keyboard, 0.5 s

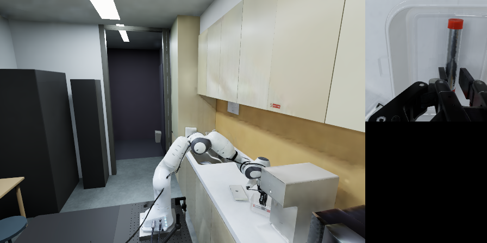R 550 832 1099, 7 100 -6, 59 1 81, 23. Camera 863, 0 21 98, 100 0 0

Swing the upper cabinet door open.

> a1 r20
